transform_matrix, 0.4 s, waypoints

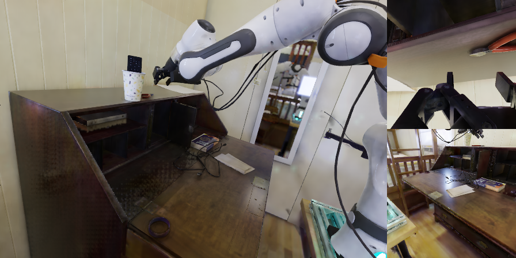R 833 -192 320, 64 -37 -67, 49 87 -1, 60. Camera 366 587 421, 31 -90 -32, -91 -38 17
matrix: -0.586 0.493 0.643 0.833 0.326 0.870 -0.370 -0.192 -0.742 -0.007 -0.670 0.320; gripper: 0.060

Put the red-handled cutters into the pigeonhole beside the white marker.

matrix: -0.548 0.583 0.600 0.894 0.389 0.813 -0.434 -0.191 -0.740 -0.004 -0.672 0.270
